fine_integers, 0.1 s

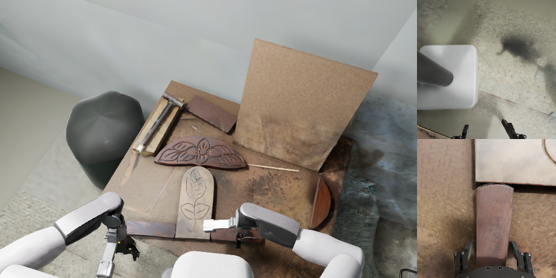R 296 -101 23, 0 0 -100, 100 -1 0, 70. L 176 316 112, -37 1 -93, 1 100 0, 70. Camera 27 33 1292, 48 0 -88, 5 -100 2
29554,-10119,2301,-22327,-22044,23,6954,17576,31554,11194,-180,-27652,-52,7040

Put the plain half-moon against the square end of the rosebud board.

29529,-10145,2286,-22328,-22069,26,7040,17590,31573,11186,-175,-27649,-46,7040
